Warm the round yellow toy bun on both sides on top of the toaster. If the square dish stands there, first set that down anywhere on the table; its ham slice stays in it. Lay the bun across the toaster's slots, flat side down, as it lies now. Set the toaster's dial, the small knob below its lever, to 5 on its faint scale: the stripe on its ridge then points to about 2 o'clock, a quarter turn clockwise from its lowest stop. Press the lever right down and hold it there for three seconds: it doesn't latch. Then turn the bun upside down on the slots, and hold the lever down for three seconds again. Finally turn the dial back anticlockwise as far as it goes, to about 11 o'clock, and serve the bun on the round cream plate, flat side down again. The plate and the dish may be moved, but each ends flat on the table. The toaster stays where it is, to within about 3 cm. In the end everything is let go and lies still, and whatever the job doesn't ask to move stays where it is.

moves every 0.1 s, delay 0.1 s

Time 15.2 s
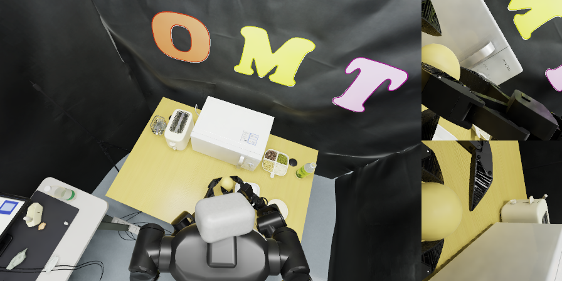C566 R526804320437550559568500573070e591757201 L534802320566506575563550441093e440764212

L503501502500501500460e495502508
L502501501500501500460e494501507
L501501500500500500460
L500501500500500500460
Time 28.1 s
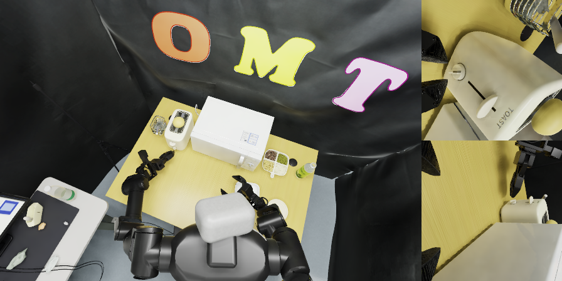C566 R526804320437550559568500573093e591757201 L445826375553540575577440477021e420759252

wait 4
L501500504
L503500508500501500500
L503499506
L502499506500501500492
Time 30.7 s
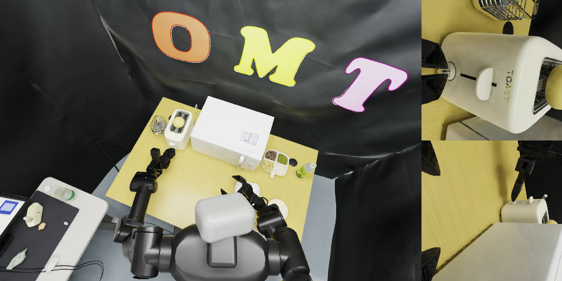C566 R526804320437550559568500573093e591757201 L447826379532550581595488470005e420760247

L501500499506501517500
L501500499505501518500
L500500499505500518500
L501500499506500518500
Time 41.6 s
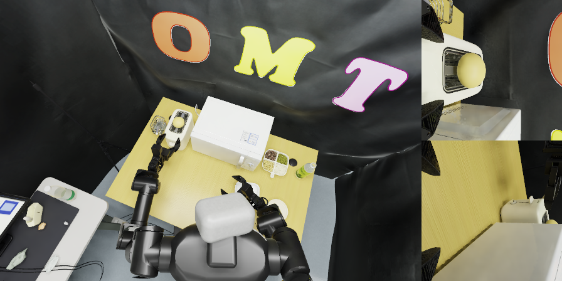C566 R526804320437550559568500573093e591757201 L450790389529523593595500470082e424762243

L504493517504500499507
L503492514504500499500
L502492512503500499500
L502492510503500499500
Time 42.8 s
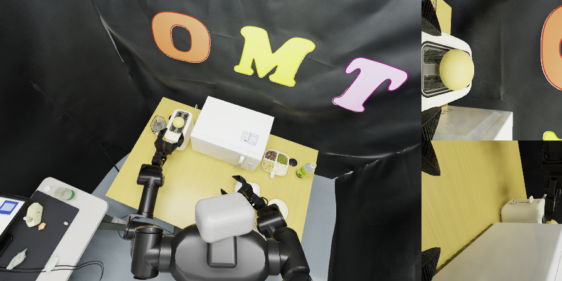C566 R526804320437550559568500573093e591757201 L453790398530517594595499469093e429762252

L499492502
L499492502
L499493502
L499495502
L499497501
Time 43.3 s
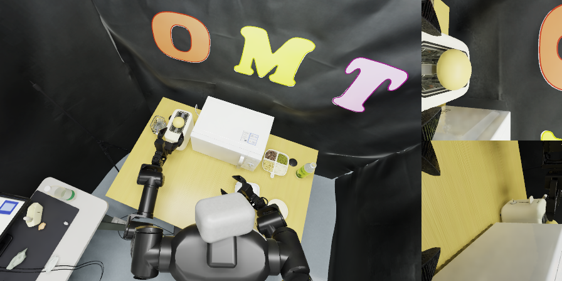C566 R526804320437550559568500573093e591757201 L453789399530516594595499469093e429762252

hold
hold
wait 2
L504503513501499500500
L507507526502499500500
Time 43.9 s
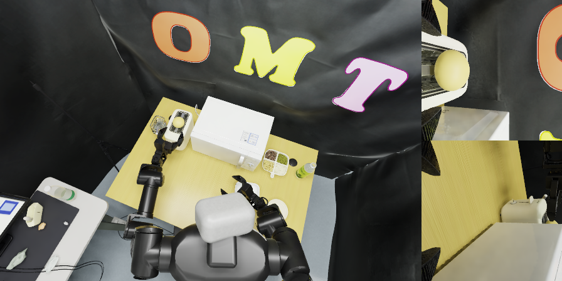C566 R526804320437550559568500573093e591757201 L453789401530515594595500470093e430762255

L511508530
L511508527
L510506526
L510507525
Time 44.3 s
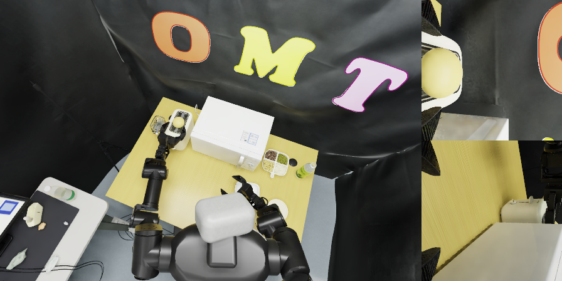C566 R526804320437550559568500573093e591757201 L456791412529514595595500470093e435760266

L507505515500500500460
L504503505500500500460e499495508
L502503500500500500460e496498502
L500502500499501501460
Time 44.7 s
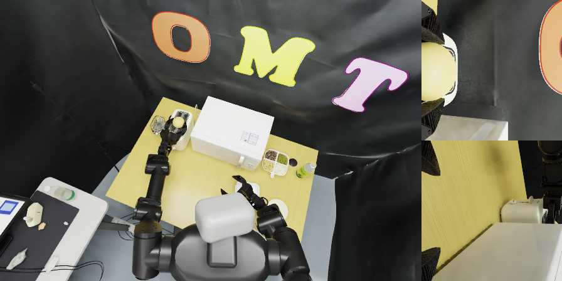C566 R526804320437550559568500573093e591757201 L458792416529513595596500470071e437757271

L501502500499500500460
L500502499500500500460
L501502499500500500460
L501493499
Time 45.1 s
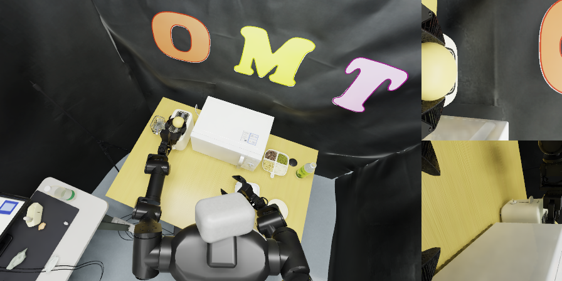C566 R526804320437550559568500573093e591757201 L458792416529513595595500470069e436757271

L501484500
L499472499504501507490
L498466499508502514490
L499469498509503517490
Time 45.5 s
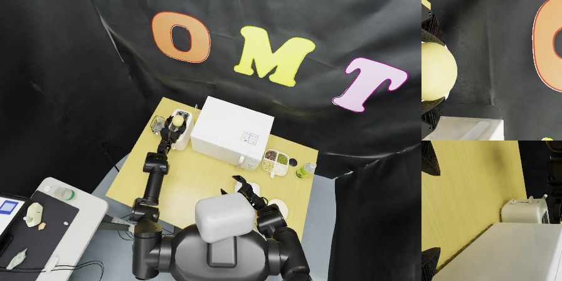C566 R526804320437550559568500573093e591757201 L458785415529513595595507470069e433757269

L501473497508503518490
L501484498512504533490
L501493499516506547490
L503500499516507552490
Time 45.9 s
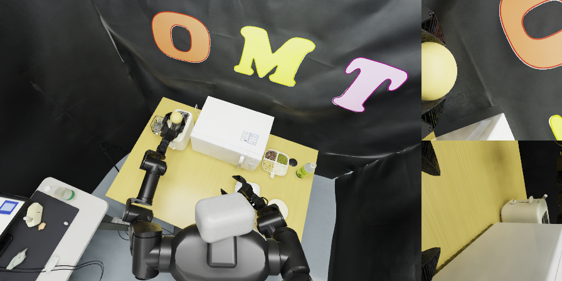C566 R526804320437550559568500573093e591757201 L457777415529510595582549470069e426755268

L502500500516507553490
L503499500516507553490
L502500500516506553490
L503499499516507552490
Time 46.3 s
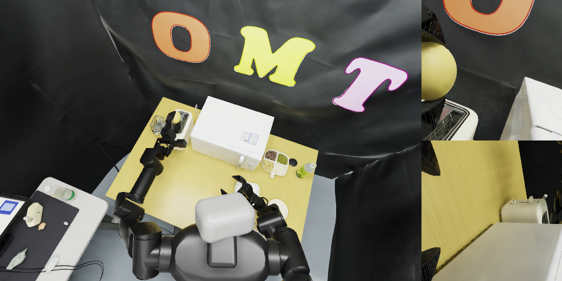C566 R526804320437550559568500573093e591757201 L456777415529511595519597484069e418749271

L504499499516507552490
L503499499516507553490
L504500499515507553490
L502501499515506552490
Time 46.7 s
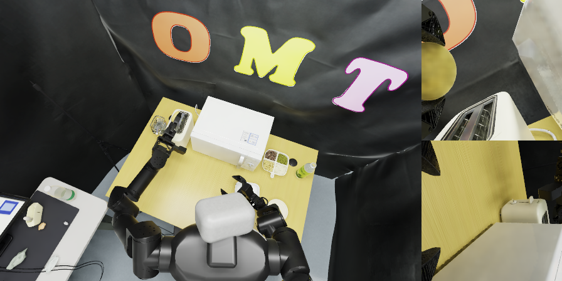C566 R526804320437550559568500573093e591757201 L457776415529510595444583508069e414743275

L500501500516506552490
L500508500512504538490
L498514501509502523490
L500518500506502516490e512508502
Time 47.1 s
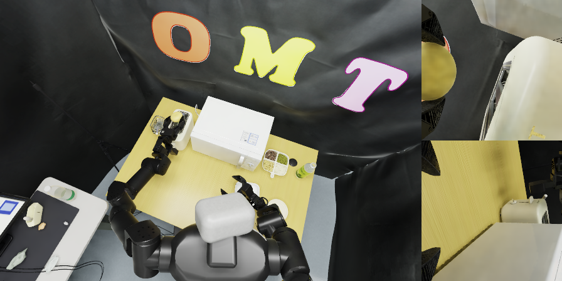C566 R526804320437550559568500573093e591757201 L457777415529509595408531525069e413740278

L501516500504501512490
L498512500503500509490
L499508500502500506490
L499507500502500506490
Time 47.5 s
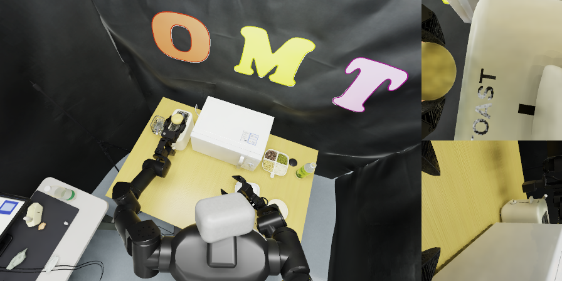C566 R526804320437550559568500573093e591757201 L457783415530508595405514528069e417742279

L500506501502501506490
L500508501502501507490
L500507501502500507490
L500506501502500505490
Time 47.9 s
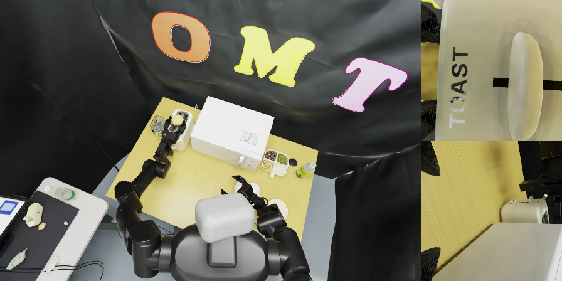C566 R526804320437550559568500573093e591757201 L457785415530508595405504529069e419743280

L500503501
hold
hold
hold
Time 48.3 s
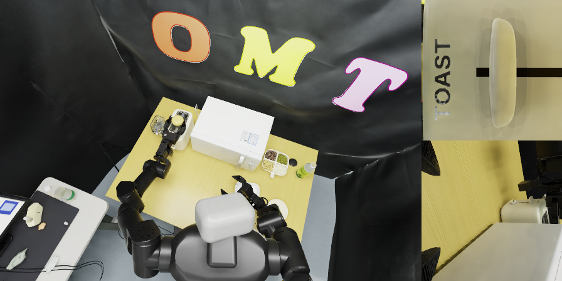C566 R526804320437550559568500573093e591757201 L457787415529507595404500530069e420744281

L501502500
L501505500
L500507500
L500508500
L500509500
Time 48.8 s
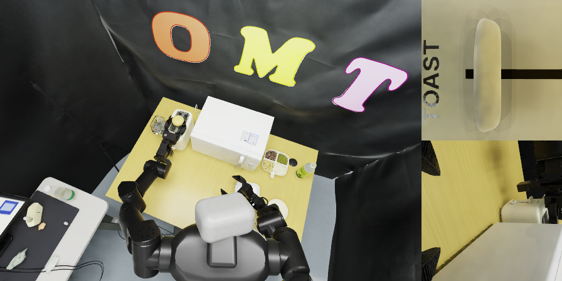C566 R526804320437550559568500573093e591757201 L458788415530507595405500530069e422744281

L500508500
L499505500500500500525
L499502500500499500525
L499501500500499500522
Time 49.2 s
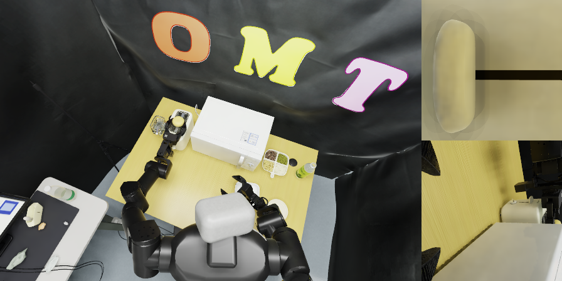C566 R526804320437550559568500573093e591757201 L458790415530507595405500530075e424745282

L500501499500500500512
hold
L499502499
hold
